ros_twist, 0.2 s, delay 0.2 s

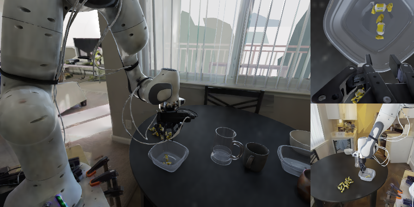R 492 37 93, 2 0 -100, -84 54 -2, 34. Camera 46 -496 584, 52 76 -40, 82 -57 0

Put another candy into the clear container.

twist: {linear: {x: 0.043, y: 0.087, z: -0.009}, angular: {x: -0.01, y: 0.01, z: -0.04}}
gripper: {position: 0.034}
